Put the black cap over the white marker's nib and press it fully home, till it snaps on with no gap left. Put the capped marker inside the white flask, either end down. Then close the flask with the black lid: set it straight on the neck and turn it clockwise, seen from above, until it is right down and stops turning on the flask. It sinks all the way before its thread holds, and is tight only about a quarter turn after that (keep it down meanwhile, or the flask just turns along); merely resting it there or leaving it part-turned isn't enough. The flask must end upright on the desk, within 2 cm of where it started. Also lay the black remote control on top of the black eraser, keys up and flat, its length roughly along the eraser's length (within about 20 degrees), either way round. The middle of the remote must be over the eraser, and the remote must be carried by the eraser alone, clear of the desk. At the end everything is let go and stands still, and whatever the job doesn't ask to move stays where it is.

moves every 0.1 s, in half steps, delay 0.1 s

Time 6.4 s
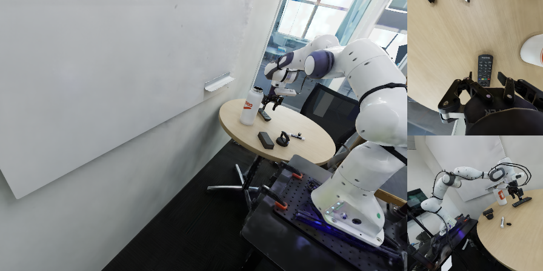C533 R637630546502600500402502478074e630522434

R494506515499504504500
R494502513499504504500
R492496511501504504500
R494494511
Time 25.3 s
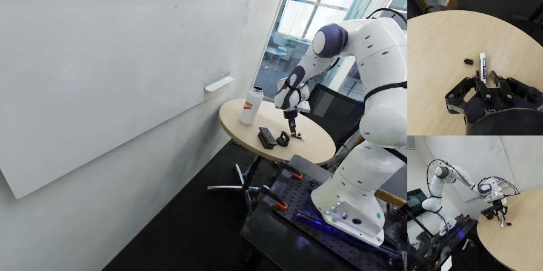C533 R670640497549585482466500406039e623500425

R493510509
R493510509
R493510507
R495510505
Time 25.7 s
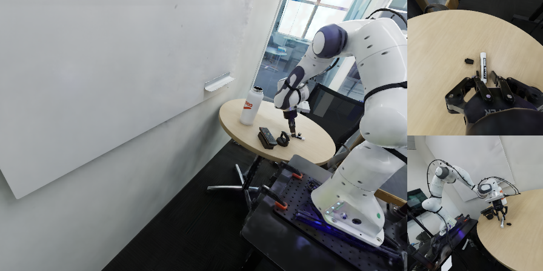C533 R670640497549585483466500406039e623501425

R497508504
R500506502
hold
hold
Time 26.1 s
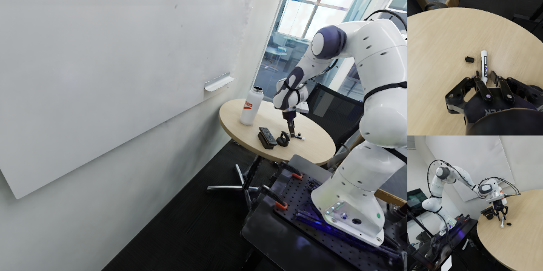C533 R669641498549585483466500406039e623502426

hold
hold
hold
hold
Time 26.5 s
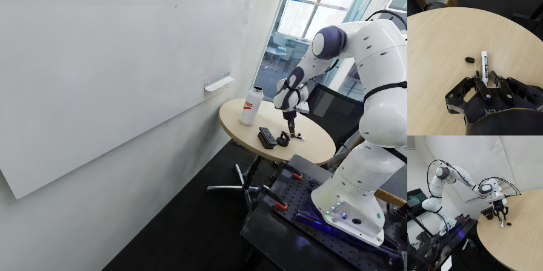C533 R669642498549586482466500406039e624502426

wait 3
R498498498500500500461
R498498498500500500461
R498498498500500500465
R498498498500500500475
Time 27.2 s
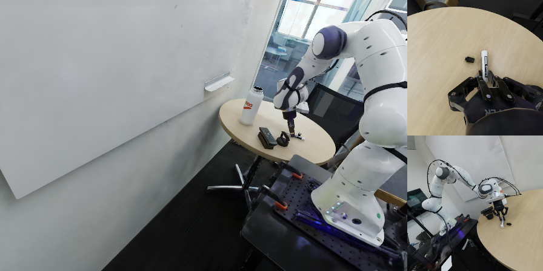C533 R669642498549586482466500406017e623502426

R498498498500500500484
R498498498500500500484
R498498498500500500484
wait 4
R500478498
R500460498
R500442498501500506490
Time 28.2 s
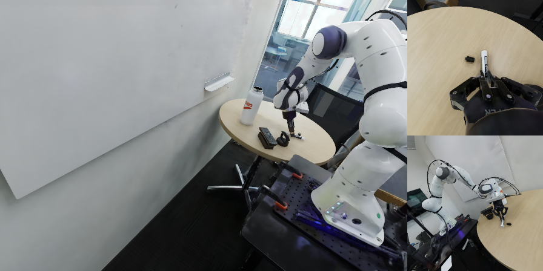C533 R669641499548586483466501406016e624500425

R501430494502500512490
R502434488505500521490
R502444486508500530490
R498462486512500540490
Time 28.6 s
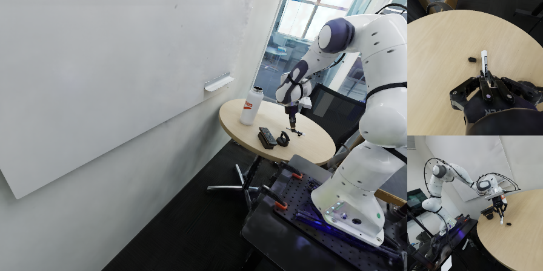C533 R668632500542590486465501406016e627494422

R494476487515498549490
R494484489516498553490
R491486493518498553490
R491484495520498554490
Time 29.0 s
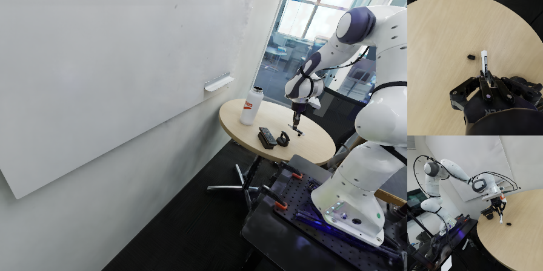C533 R667630500518598493464500407016e638487418

R488484496520496552490
R486484496520496552490
R488484496520496552490
R488484498522496552490
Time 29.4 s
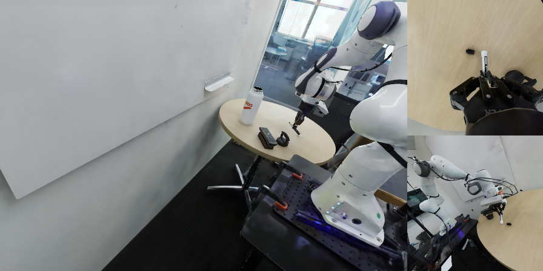C533 R665629500490599502464499407016e652484414

R490484500523496550490
R492484501523498550490
R490486502523498550490
R486490502520496552490
